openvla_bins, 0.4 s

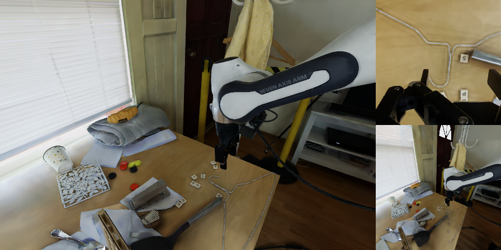R 142 127 688, 12 88 45, -55 44 -71, 80. Camera 616, 4 -85 -52

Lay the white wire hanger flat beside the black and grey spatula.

130 122 123 129 126 130 255
